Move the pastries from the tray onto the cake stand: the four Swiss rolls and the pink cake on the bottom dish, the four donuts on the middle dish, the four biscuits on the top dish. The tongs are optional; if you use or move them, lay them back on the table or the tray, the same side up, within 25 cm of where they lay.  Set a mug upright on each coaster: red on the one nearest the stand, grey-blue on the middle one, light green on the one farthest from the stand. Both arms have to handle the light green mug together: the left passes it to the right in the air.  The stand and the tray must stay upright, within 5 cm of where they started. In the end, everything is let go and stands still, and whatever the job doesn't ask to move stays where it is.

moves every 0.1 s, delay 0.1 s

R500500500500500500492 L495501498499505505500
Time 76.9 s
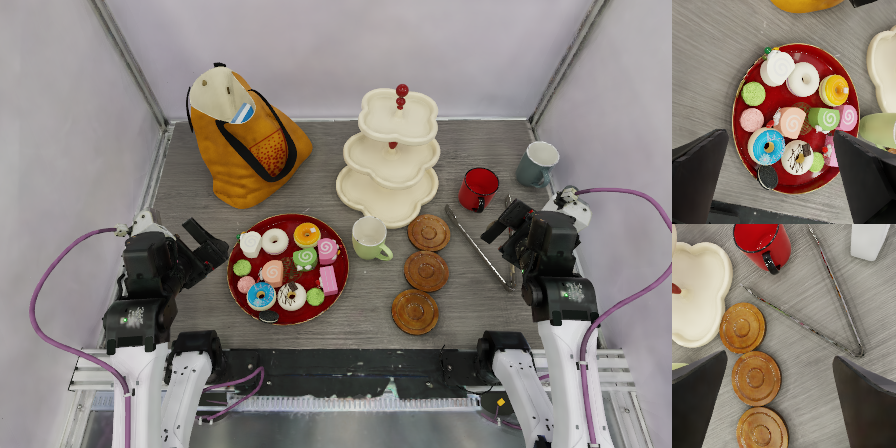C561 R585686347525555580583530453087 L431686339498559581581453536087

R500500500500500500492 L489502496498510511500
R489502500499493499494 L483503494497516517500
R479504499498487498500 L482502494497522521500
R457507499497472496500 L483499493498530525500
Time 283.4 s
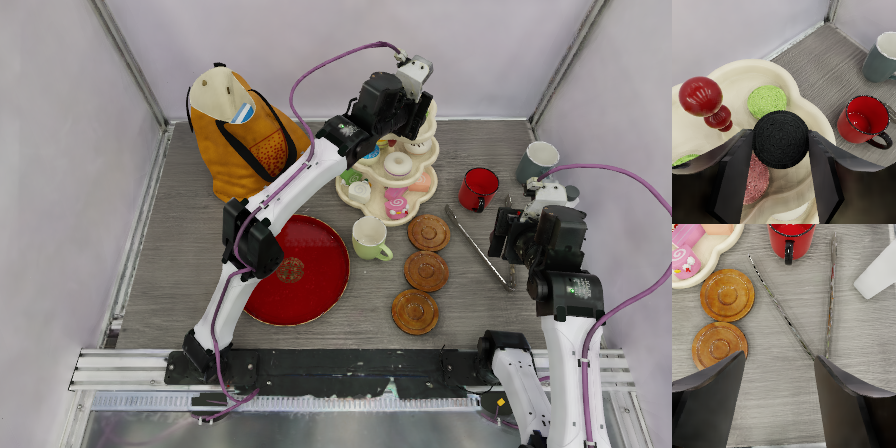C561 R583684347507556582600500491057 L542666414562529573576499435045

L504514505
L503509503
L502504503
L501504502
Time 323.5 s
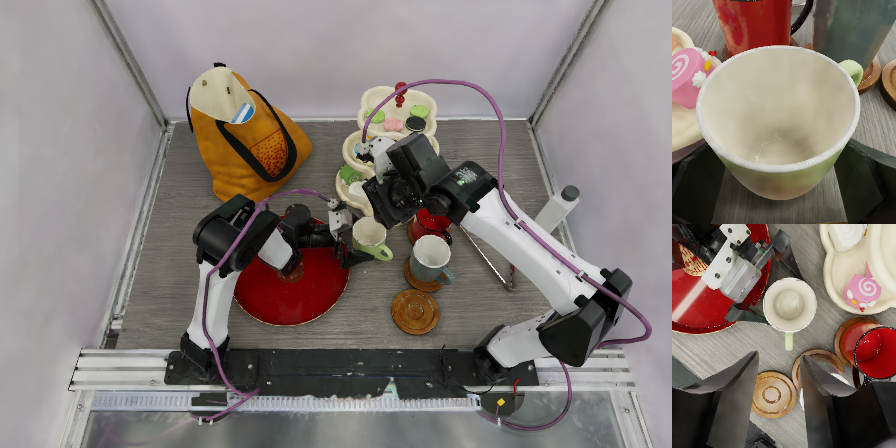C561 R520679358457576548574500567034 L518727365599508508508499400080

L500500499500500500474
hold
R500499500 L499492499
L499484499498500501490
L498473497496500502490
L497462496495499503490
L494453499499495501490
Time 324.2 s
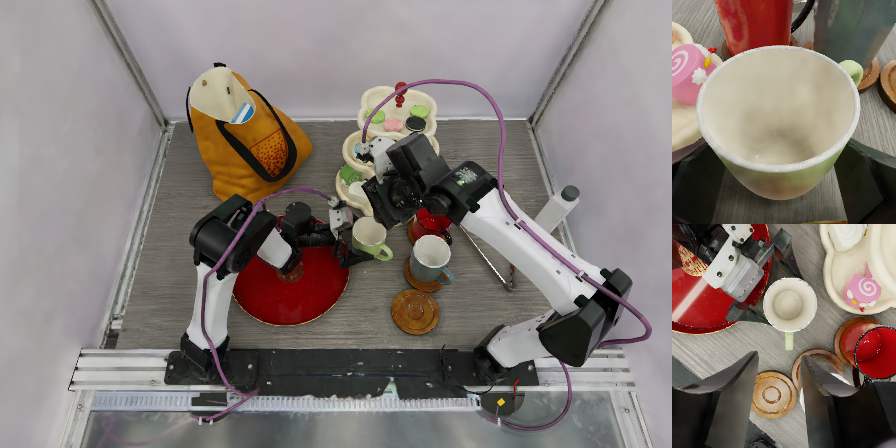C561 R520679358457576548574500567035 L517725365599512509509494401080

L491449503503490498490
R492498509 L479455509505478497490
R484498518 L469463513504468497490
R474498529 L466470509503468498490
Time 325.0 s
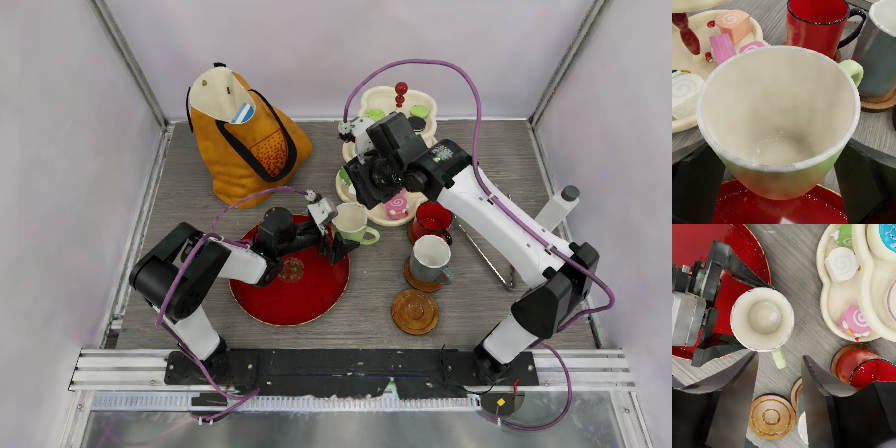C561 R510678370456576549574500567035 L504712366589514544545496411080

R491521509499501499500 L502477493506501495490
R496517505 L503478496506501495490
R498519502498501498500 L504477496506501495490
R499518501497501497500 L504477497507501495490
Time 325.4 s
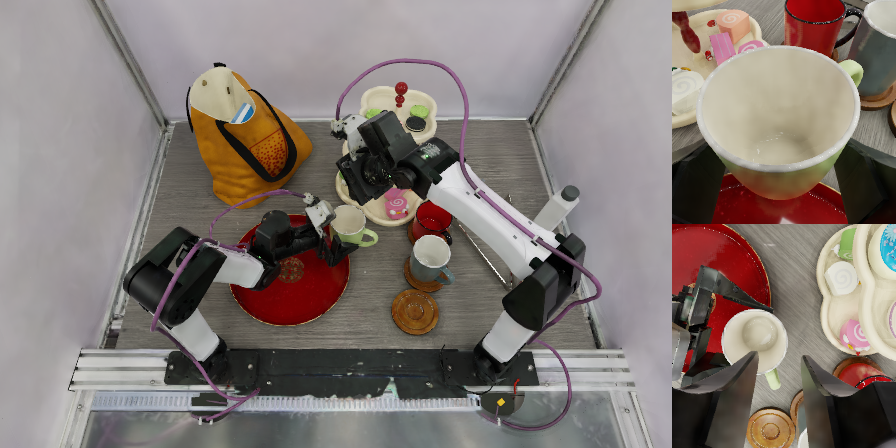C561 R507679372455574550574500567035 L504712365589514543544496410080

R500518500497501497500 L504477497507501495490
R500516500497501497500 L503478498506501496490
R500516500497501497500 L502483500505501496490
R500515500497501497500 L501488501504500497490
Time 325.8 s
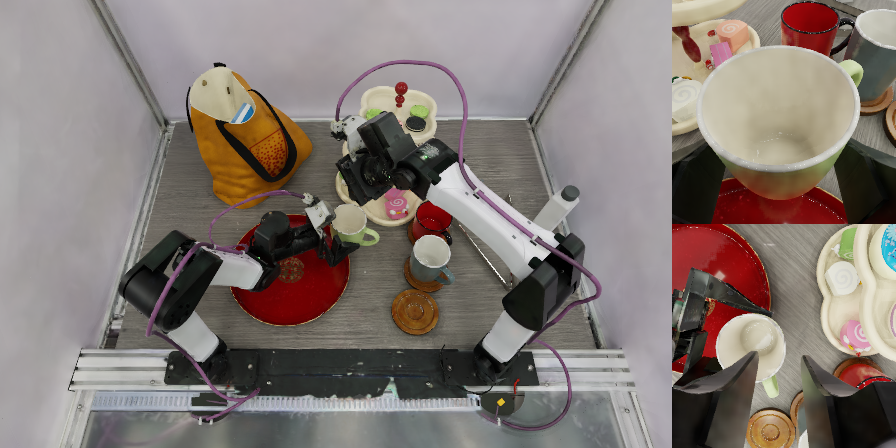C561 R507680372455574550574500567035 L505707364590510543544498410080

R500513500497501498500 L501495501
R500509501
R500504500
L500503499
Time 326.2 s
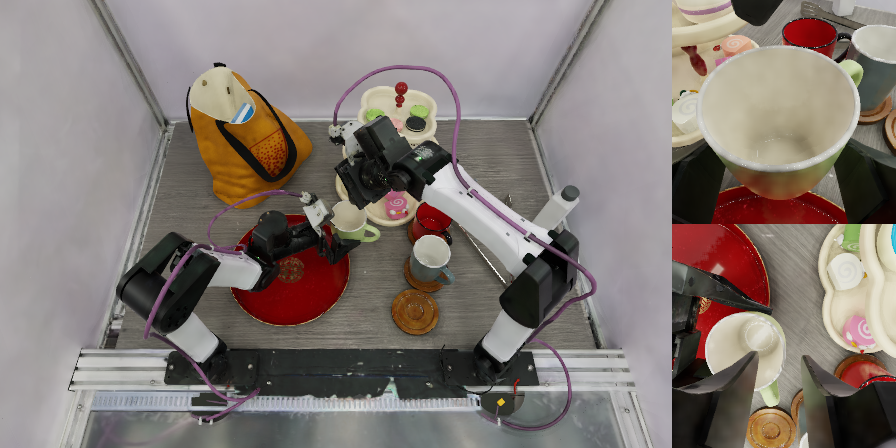C561 R507684372457577548575500566035 L505705364590507544544500410080

L500504499
L500504500
L500503500
L500503500
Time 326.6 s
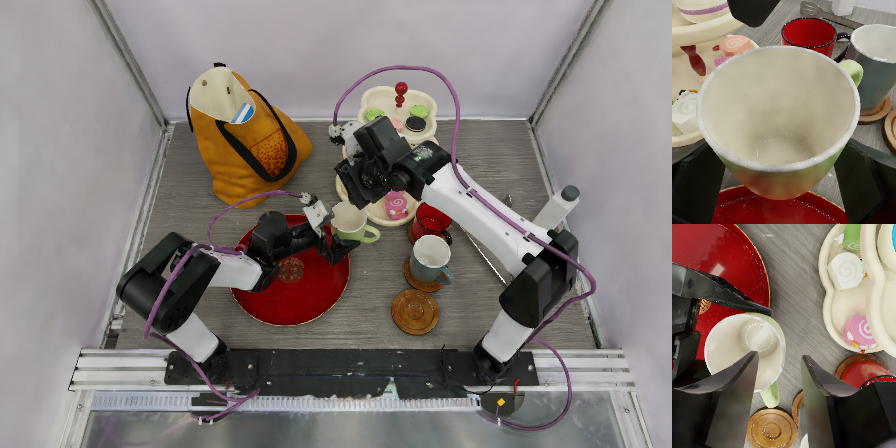C561 R507684372457577548575500566035 L505705364590507543544499410080

L500502501
L500502501
L500502500
R499509502 L500502500
R498520504 L500502501
R498530504501500501500 L500502501
R498532504 L500502500
R498525504503500502500 L500502500
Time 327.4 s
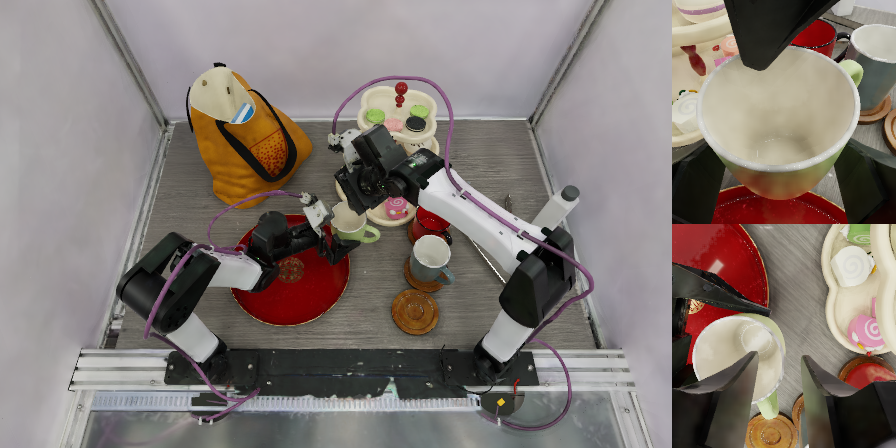C561 R508694372459579546575500566035 L505706364590507543544499410080

R498517504503500503500 L500502501
R498504505504500503500
R498496504504500503500
R498491504504500503500
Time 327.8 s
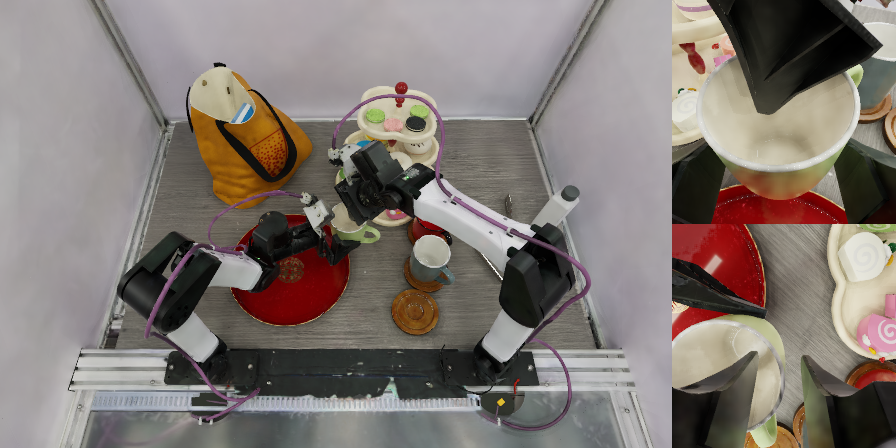C561 R507701372459578547575500566035 L505706364590508543544499410080

R500491503503500502500
R501493501
R502493500
R502494500
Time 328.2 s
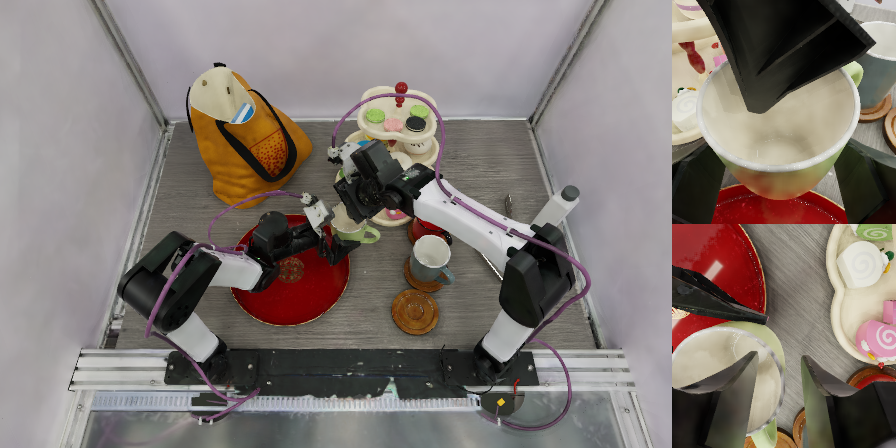C561 R507700373458577548575500566035 L505706364590508543544499410080

R502494500
R502494500
R501496500
hold
hold
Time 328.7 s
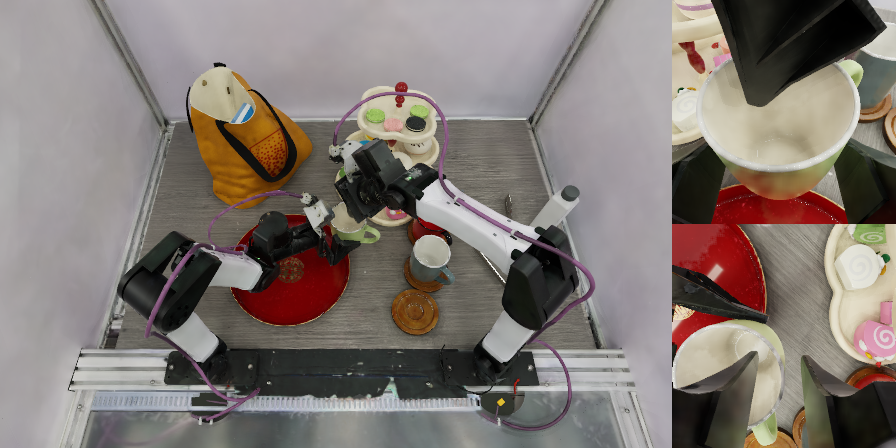C561 R507698373457576549575500566035 L505706364590508543544499410080

hold
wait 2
R500501500500500500465
R500501500500500500465
R500501500500500500477
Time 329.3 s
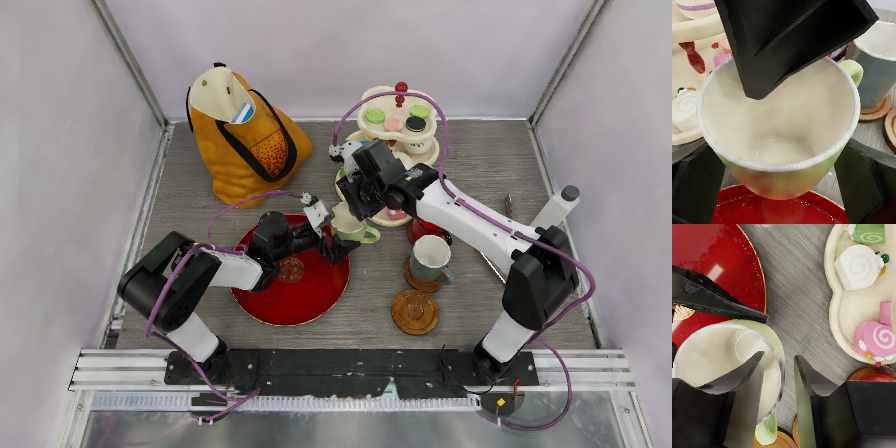C561 R507698373458576549575499566006 L505706364590508544544499410079

R499500499499500501495
R499500499499500501495
R499500499499500501495
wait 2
L500499499500501500514
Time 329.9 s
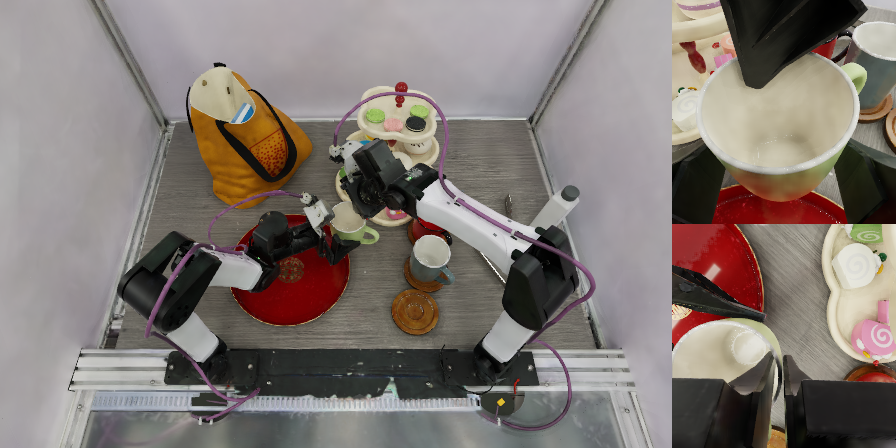C561 R507698373458576549575499566006 L505706364590508544544499410080

L500499499500501500508
L501499499500501500507
R498499500 L500502497
R498497500 L498507495
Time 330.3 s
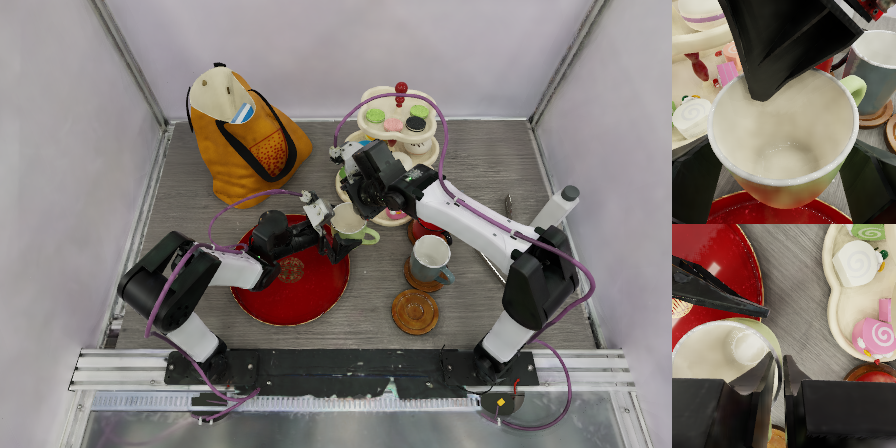C561 R508699373458577549575499566006 L506704365590506544544500410086

R498497500 L495508495498500502500
R498497501 L490508491498501502500
R499498501 L485508487498501502500
R505496494501501500495 L477509482497502502500
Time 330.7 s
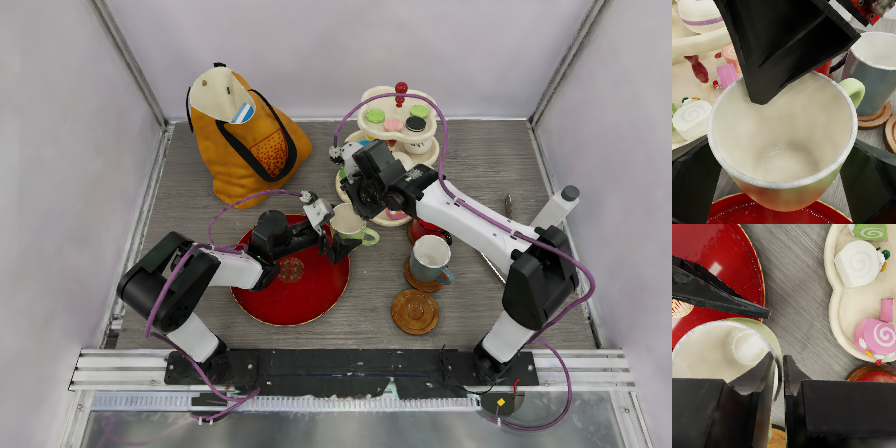C561 R507699372458577548575500566006 L505703364590505543543501410086

R512495487501502500495 L471511479497502502500
R526493473501505500495 L463516476495501505500
R539489461502507500495 L458521473493500507500
R550486450502508499495 L450530479488490512500
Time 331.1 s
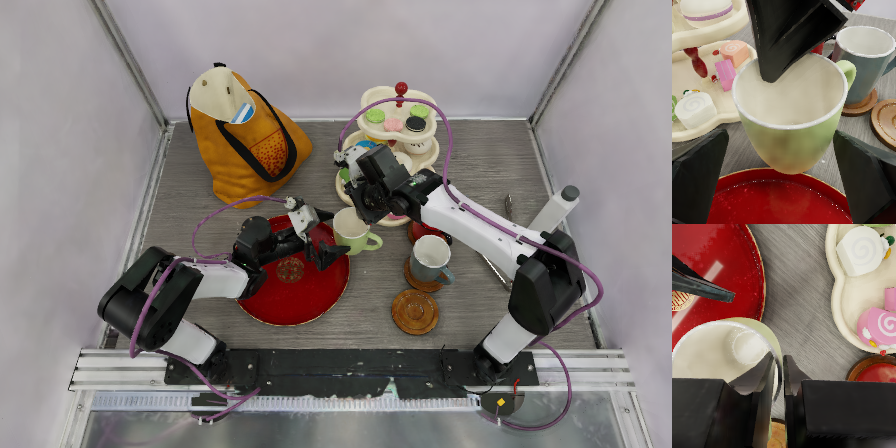C561 R513700367459577549577501563006 L496702358591504542542501409086

R555485444502509499495 L446540484482482517500
R557490440499507496495 L451543483480481518500
R560498438496506494495 L453543484479480518500
R559506442495503493495 L454544483479481517500
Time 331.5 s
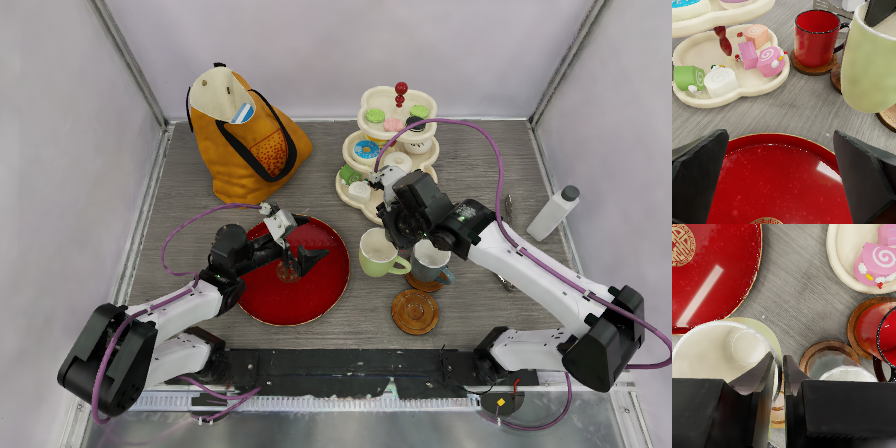C561 R528693348460576552580502559006 L484698355584510554554501416086

R558513445495502492495 L454545482479482517500
R548519460498501495495 L453543482479482516500
R537522474500501497495 L453541481480482516500
R522526492503501500495 L452536481480481515500
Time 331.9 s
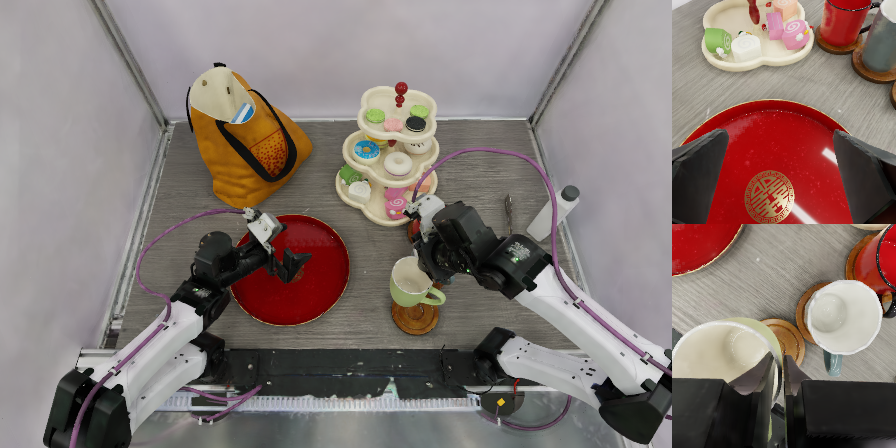C561 R543695333462576552582502558006 L473700351573521565567498425086

R511527503505501501495 L452530481481481515500
R505527504503500499495 L449523480481480514500
R503523504502500498495 L447521478480479514500
R500512506 L445521473478479513500
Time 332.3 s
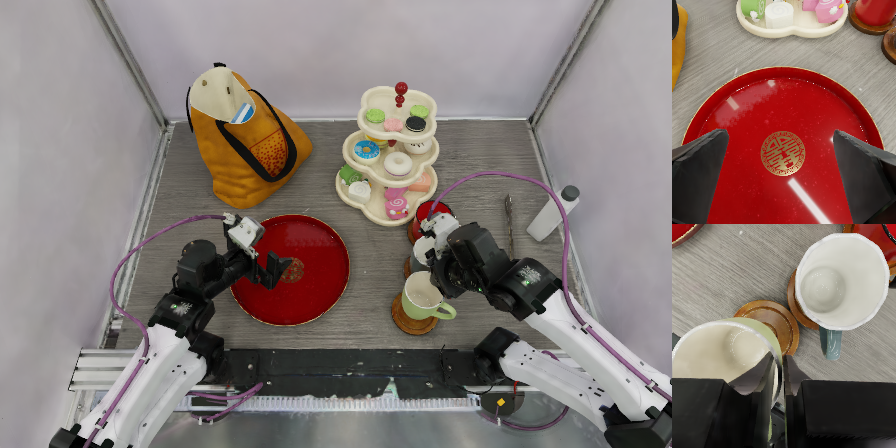C561 R547704331464577552583502556006 L460697348559529575579498439086

R499506507 L444523469475480513500
R498501508503499500495 L446519468476481511500
R498500508503499500495 L450513468478483509500
R499501507503499499495 L458509471481487506500
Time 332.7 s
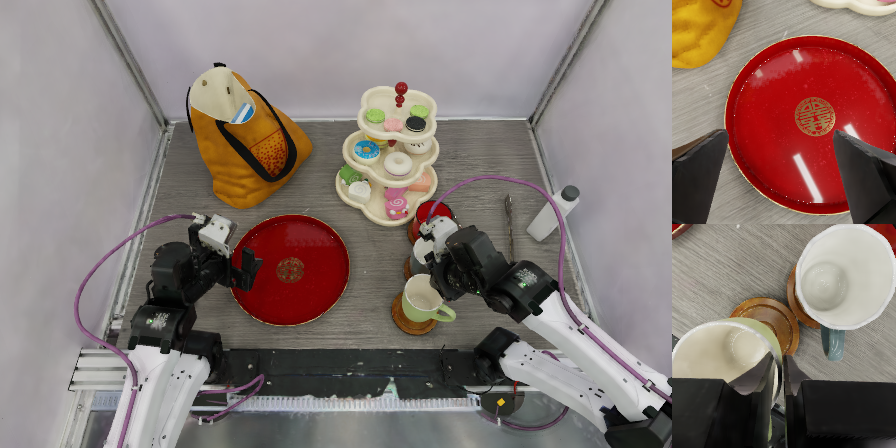C561 R547705331464577552583502555006 L443695344535542583592499461086

R499502506503499499495 L465505475484490504500
R499502505 L470505478484491502500
R500501504 L473507480484492501500
R500500503 L472508480483492500500
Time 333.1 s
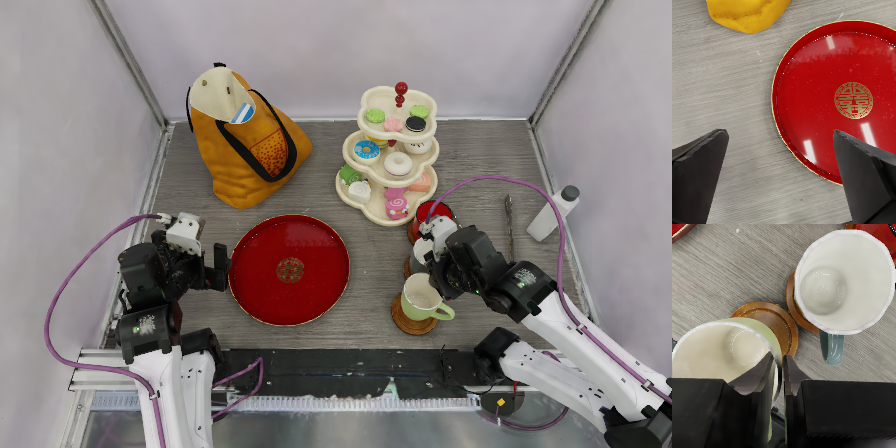C561 R547706332463577553583501556006 L429690340516549586598501481086

R500500502 L470509480483491499500
L468507480483489498500
L468507481483488497500
R501502500 L474505487487489496500
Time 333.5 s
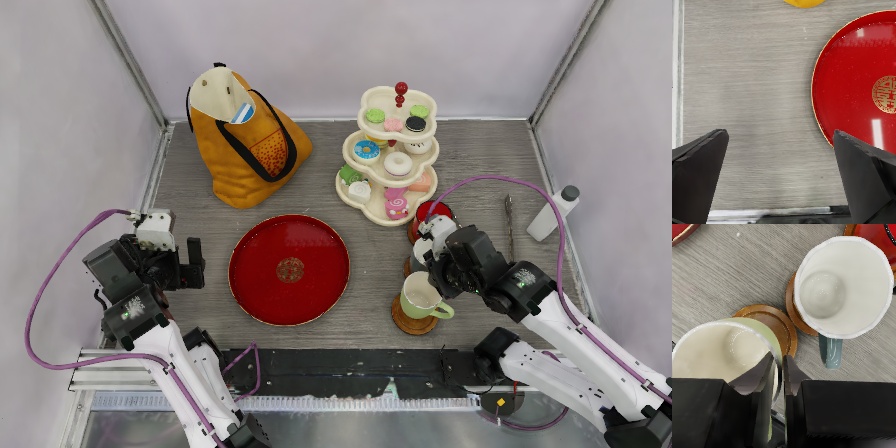C561 R547706332463576553582500557006 L415688337498558581600503501086

L479503492491490495500
L491506495494495495500
L497508495495497495500
L502511495495499495500
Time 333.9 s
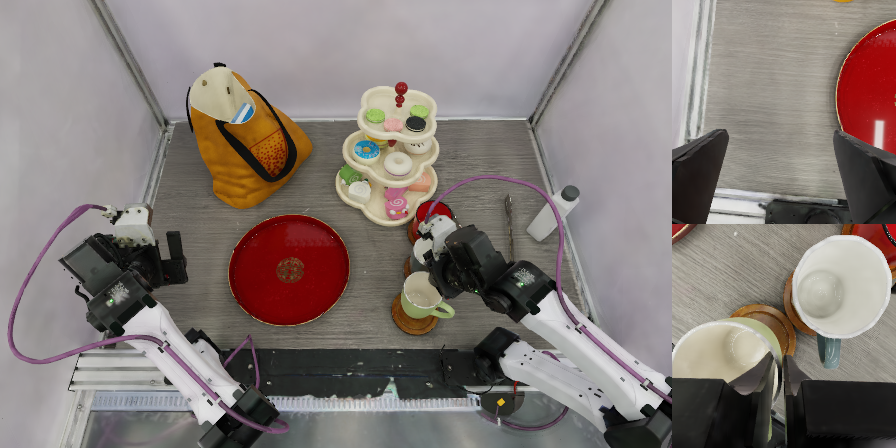C561 R547706332464576554583500556006 L409686336491560579600503509086

L503511495495500495500
L503511495495500495500
L503511496495500495500
L504510496495501496500
